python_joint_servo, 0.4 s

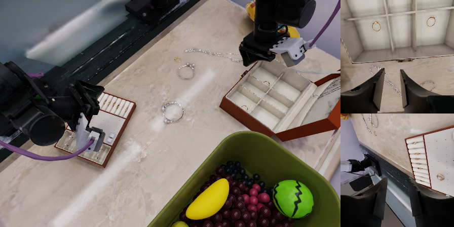R joints 5 73 40 -35 -46 22, 210 -154 125, 20 74 -64, -5 -64 -76, 39. L joints -9 117 96 -49 -1 -1, 437 240 93, 33 -4 -94, -13 -99 -1, 30. Camera 543 -255 622, -30 34 -89, 75 66 0
right.servo_j([0.083, 1.274, 0.705, -0.608, -0.804, 0.392])
right.gripper.move(0.039)
left.servo_j([-0.162, 2.039, 1.671, -0.850, -0.015, -0.013])
left.gripper.move(0.030)

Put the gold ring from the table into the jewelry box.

right.gripper.move(0.040)
left.servo_j([-0.245, 1.904, 1.469, -0.878, -0.031, -0.061])
left.gripper.move(0.029)
